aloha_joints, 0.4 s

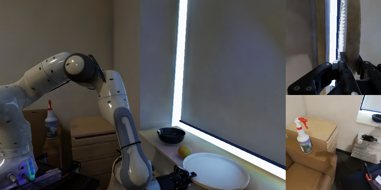R joints -59 59 -21 -109 151 94 -68, 278 -683 87, 77 -64 1, -3 -1 100, 21. Camera -398 -782 516, 89 43 -14, 43 -90 0
[-1.034, 1.023, -0.361, -1.895, 2.630, 1.648, -1.183, 0.24]

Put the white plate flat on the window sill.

[-1.062, 1.034, -0.326, -1.857, 2.629, 1.700, -1.222, 0.00]
